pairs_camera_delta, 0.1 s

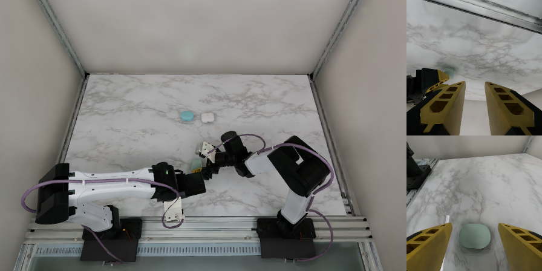R -29 104 984, -88 13 45, 13 -85 51, 78. L -107 184 868, -7 19 98, -98 18 -11, 31. Camera 956, 1 -50 -86

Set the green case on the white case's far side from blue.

R: position x=+3 y=+2 z=-4 rotation rx=+0.3 ry=+0.8 rz=-1.0 grip=+1 | L: position x=+0 y=+0 z=+0
